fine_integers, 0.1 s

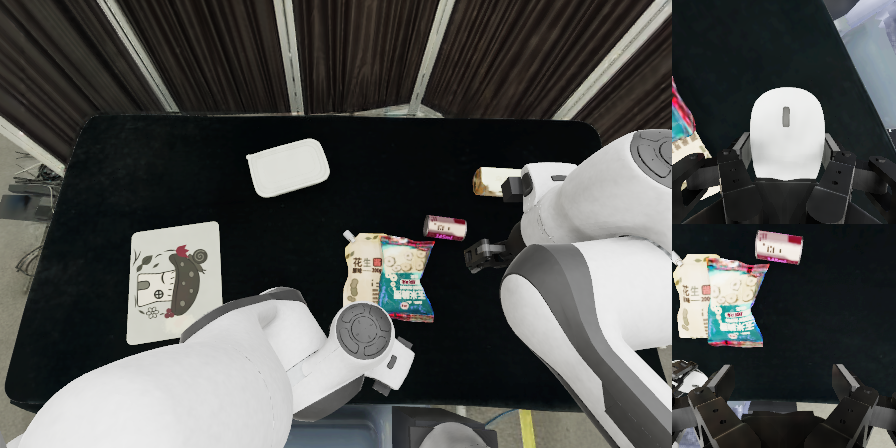R 326 -271 270, 0 0 -100, 5 -100 0, 85. L 194 -49 53, -3 -2 -100, -89 47 2, 58. Camera 159 -7 853, 36 1 -93, 5 -100 1
32564,-27064,26986,-31388,-748,35,8490,19440,-4916,5284,16049,-26553,-13,5810

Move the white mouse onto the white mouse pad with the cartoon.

32566,-27063,26981,-31393,-752,37,8500,21506,-1011,9666,15896,-27092,-12,1804
